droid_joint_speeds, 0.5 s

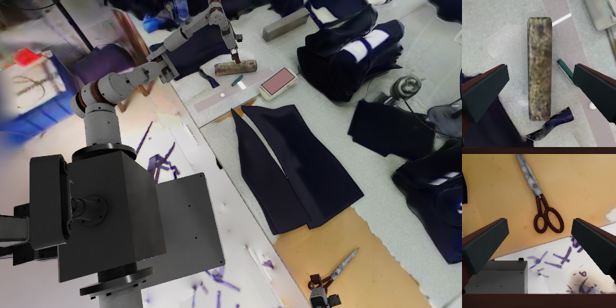R joints 141 -76 -85 -97 12 126 -3, 614 -398 127, 38 0 -93, 0 -100 0, 78. L joints -114 -47 87 -102 -47 107 0, 596 666 112, 30 -3 -95, -12 -99 0, 78. Torso joints 484. Base. Camera 350 -135 1093, 8 31 -95, 97 -26 0

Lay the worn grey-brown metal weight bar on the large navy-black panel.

[0.00, 0.00, 0.00, 0.00, 0.00, 0.00, 0.00, 0.00, 0.09, -0.01, -0.02, 0.00, 0.02, -0.06, 0.02, 0.12, 0.000, 0.000, 0.000, 0.000]
